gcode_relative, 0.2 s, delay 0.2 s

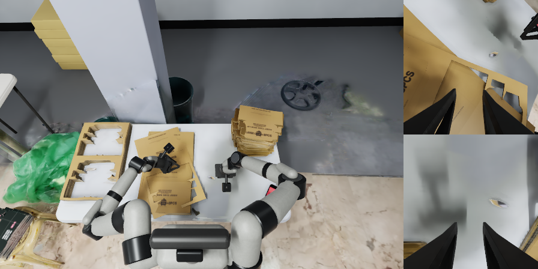R 397 -139 93, 12 3 -99, -1 100 3, 33. L 440 113 138, 20 -71 -68, -76 -54 35, 34. Camera -81 -35 1260, 53 1 -85, -1 -100 -1

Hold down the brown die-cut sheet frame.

T1 G91 G1 X6.0 Y11.2 Z1.7 A0.0 B-0.3 C1.0 S31.4
T2 G91 G1 X-1.2 Y8.3 Z0.7 A-2.1 B0.8 C2.8 S34.7
